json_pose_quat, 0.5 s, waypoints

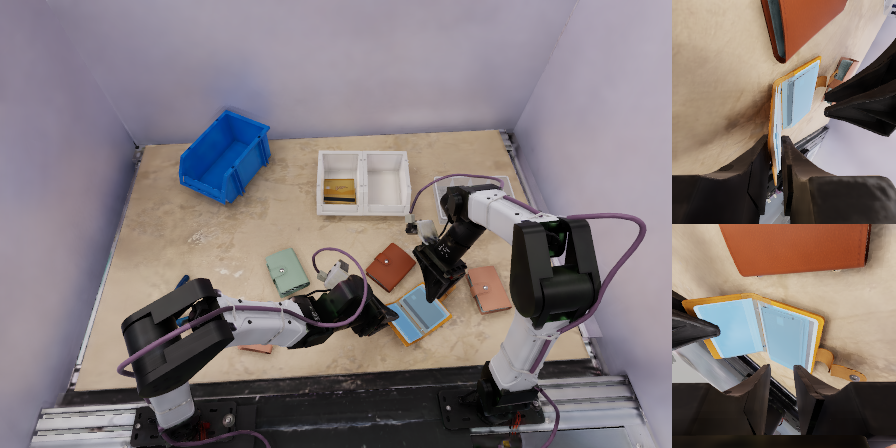R 231 -223 52, -27 43 -86, 43 -74 -51, 24. L 186 -121 44, 38 -63 -67, 36 -57 74, 10. Camera -90 3 864, 54 -2 -84, -5 -100 -1
{"right": {"position": [0.231, -0.223, 0.052], "rotation": [0.254, -0.930, -0.255, 0.077], "gripper": 0.024}, "left": {"position": [0.186, -0.121, 0.044], "rotation": [0.390, 0.880, 0.250, 0.107], "gripper": 0.010}}

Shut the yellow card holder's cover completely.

{"right": {"position": [0.234, -0.205, 0.058], "rotation": [0.253, -0.930, -0.254, 0.079], "gripper": 0.002}, "left": {"position": [0.176, -0.105, 0.048], "rotation": [0.313, 0.911, 0.254, 0.086], "gripper": 0.000}}
